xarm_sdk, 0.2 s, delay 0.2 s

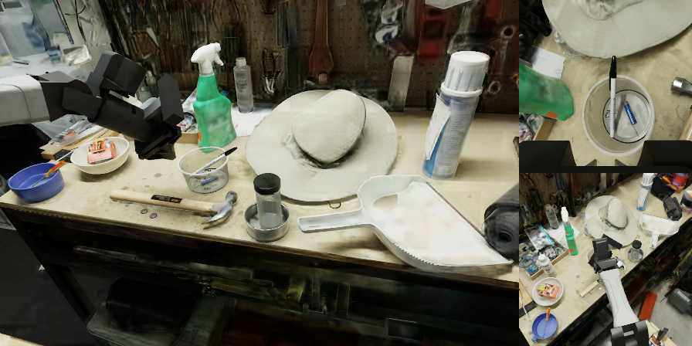R 492 -248 103, 62 -36 -70, -77 -43 -46, 20. Camera -35 -620 468, 77 25 -58, 26 -96 -8
arm.set_servo_cartesian([492.2, -248.4, 102.6, -146.5, -33.3, -80.7])
arm.set_gripper_position(225)

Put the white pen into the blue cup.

arm.set_servo_cartesian([497.7, -278.0, 106.8, -145.5, -33.3, -79.8])
arm.set_gripper_position(224)
